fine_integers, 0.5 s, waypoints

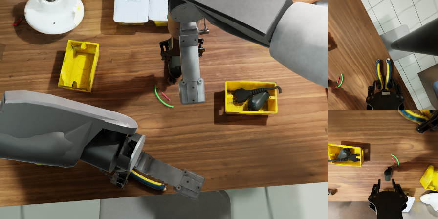R 460 -28 78, 1 0 -100, -8 100 0, 41. L 232 79 19, 0 1 -100, -93 36 0, 62. Camera 153 -4 850, 24 1 -97, 2 -100 -1
45950,-2805,7771,-1256,31299,16,4128,23202,7897,1852,-17725,25901,100,6230

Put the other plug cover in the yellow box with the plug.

46012,-1828,7434,-1869,31282,17,4246,23240,7865,1912,-17718,25905,79,6267
